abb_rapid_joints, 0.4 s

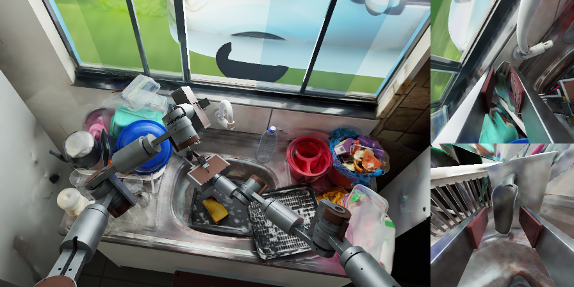R joints -36 112 9 -24 42 -9 22, 632 233 64, 60 77 -21, 76 -64 -15, 41. L joints -146 -84 142 -92 -19 89 1, 722 196 291, 67 -14 -73, -64 -59 -48, 20. Camera -7 43 1299, 50 7 -86, 14 -99 0
T_ROB_R: MoveAbsJ [-36.3,111.6,8.6,-24.1,41.8,-9.4,21.7], vmax, fine, tool0;
T_ROB_R: g_MoveTo 41.2;
T_ROB_L: MoveAbsJ [-145.7,-84.2,141.8,-91.5,-18.8,89.0,0.9], vmax, fine, tool0;
T_ROB_L: g_MoveTo 20.3;

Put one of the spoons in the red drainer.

T_ROB_R: MoveAbsJ [-51.0,97.7,31.4,-54.8,40.5,6.8,-3.1], vmax, fine, tool0;
T_ROB_R: g_MoveTo 41.9;
T_ROB_L: g_MoveTo 8.3;
